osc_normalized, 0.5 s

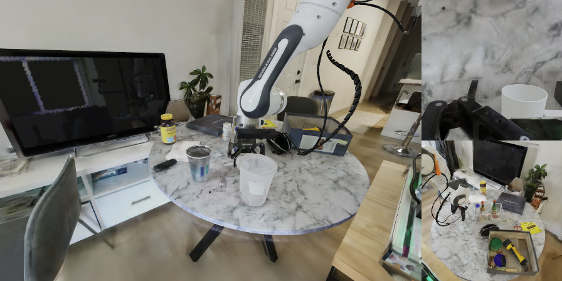R 507 146 22, -16 12 -98, 62 78 0, 88. Camera 146 637 430, 69 -58 -43, -64 -77 0

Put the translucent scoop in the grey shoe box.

[-0.001, 0.000, -0.012, 0.006, 0.005, 0.002, 0.45]
